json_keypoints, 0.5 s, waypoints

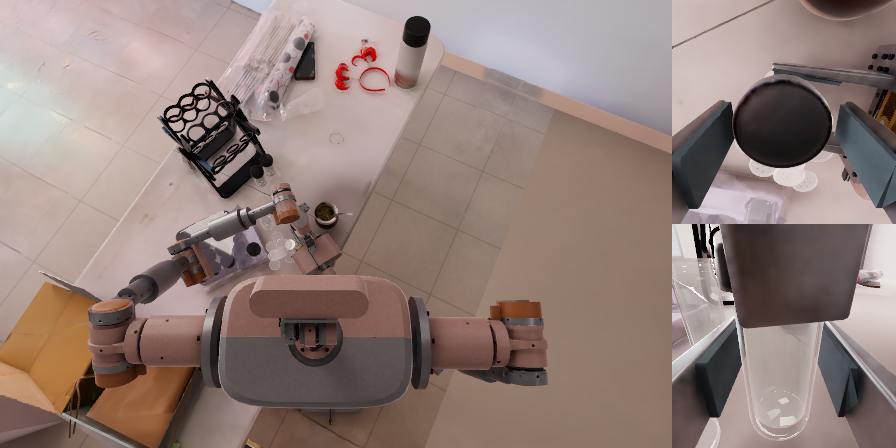R 398 99 55, 84 55 -5, 55 -84 0, 39. L 398 102 94, 2 -4 -100, -75 -67 1, 58. Camera -43 -42 1355, 33 1 -94, 1 -100 -1
{"right": {"points": [297.6, 33.7, 60.6, 381.7, 124.1, 55.2, 414.0, 74.9, 55.1]}, "left": {"points": [394.9, 106.6, 213.5, 368.8, 75.8, 94.0, 426.9, 127.6, 93.3]}}

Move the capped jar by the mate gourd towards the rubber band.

{"right": {"points": [296.1, 34.4, 60.2, 390.6, 108.9, 55.0, 401.6, 92.3, 54.9]}, "left": {"points": [366.5, 138.2, 203.4, 368.0, 76.1, 93.6, 425.9, 128.2, 92.5]}}
